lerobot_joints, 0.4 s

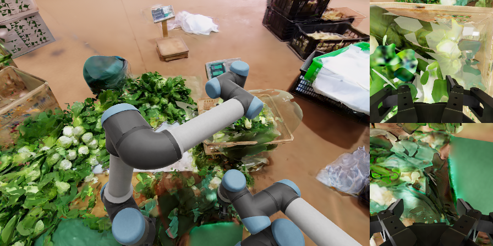R joints -152 -125 148 -113 -90 125, 126 -80 124, 0 0 -100, -99 12 0, 85. L joints -230 -68 72 -93 -91 122, 512 -114 309, -2 0 -100, -13 99 0, 47. Camera -110 67 987, 64 4 -77, 6 -100 -1
{"right_j1.pos": -151.9, "right_j2.pos": -125.2, "right_j3.pos": 148.4, "right_j4.pos": -113.3, "right_j5.pos": -89.9, "right_j6.pos": 124.8, "right_grip.pos": 100, "left_j1.pos": -230.4, "left_j2.pos": -68.4, "left_j3.pos": 71.8, "left_j4.pos": -92.8, "left_j5.pos": -90.8, "left_j6.pos": 122.3, "left_grip.pos": 55}

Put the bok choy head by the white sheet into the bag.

{"right_j1.pos": -151.9, "right_j2.pos": -125.2, "right_j3.pos": 148.4, "right_j4.pos": -113.3, "right_j5.pos": -89.9, "right_j6.pos": 124.8, "right_grip.pos": 100, "left_j1.pos": -230.4, "left_j2.pos": -68.6, "left_j3.pos": 68.4, "left_j4.pos": -89.3, "left_j5.pos": -90.8, "left_j6.pos": 122.3, "left_grip.pos": 55}
